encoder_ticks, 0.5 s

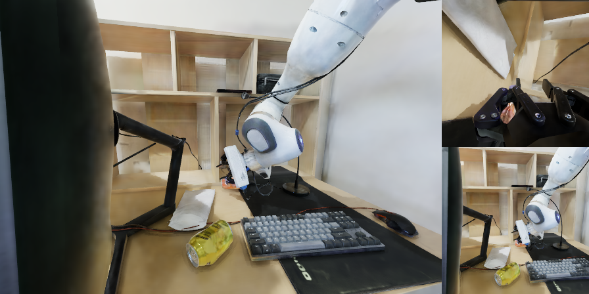R joints 17 41 3 -97 138 157 -57, 741 283 128, 69 54 -48, 44 22 87, 50. Camera 128 383 340, 97 -16 -16, -16 -99 0
2243,2514,2078,949,3621,3836,1395,50

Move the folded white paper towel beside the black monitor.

done
